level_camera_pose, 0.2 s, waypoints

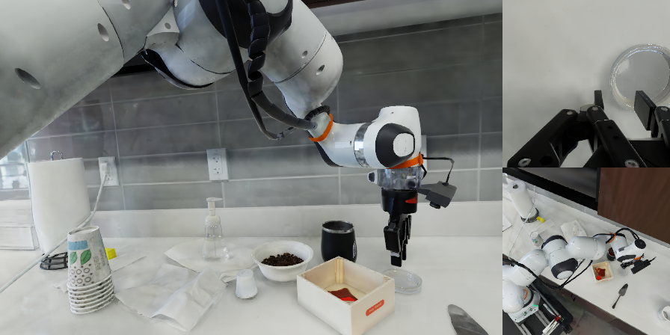R 323 299 591, -1 100 -1, -67 -1 -74, 34. Camera 346, -1 11 99, 100 7 0
R581575398499600499433499426034

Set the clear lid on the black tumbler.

R583577396499600500433499426034
